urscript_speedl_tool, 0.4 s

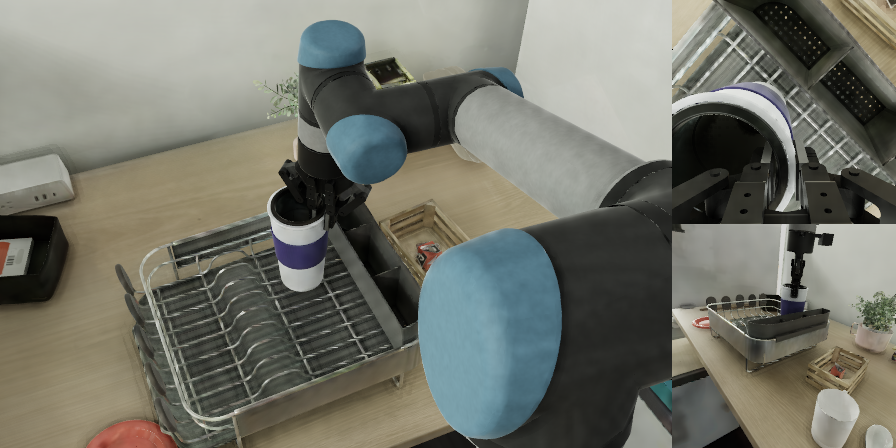R -18 759 726, -5 100 3, 93 5 -36, 11. Camera 972, 0 73 68, 100 0 0

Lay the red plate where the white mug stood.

speedl(in_tool([0.000, 0.001, -0.001, 0.00, 0.00, 0.00]), a=5)
rq_move(139)
